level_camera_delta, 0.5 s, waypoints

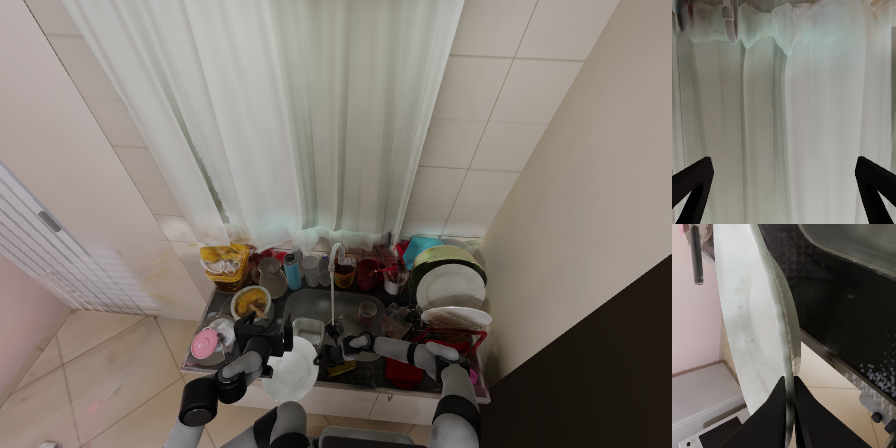R -52 1164 391, -75 66 -5, 64 74 19, 4. L -151 722 351, 9 35 93, -100 1 9, 89. Camera 1277, 1 73 68, 100 -2 0

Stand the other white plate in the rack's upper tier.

R553441547517447463496 L500500500500500500499
